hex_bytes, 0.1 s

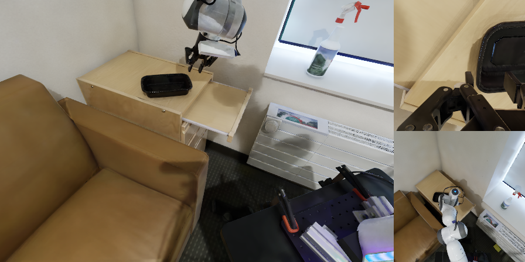R 17 392 765, -27 94 19, -94 -21 -28, 45. Camera 504, 5 71 71, 100 -6 0

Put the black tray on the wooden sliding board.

7FD7FE8608008008007E9
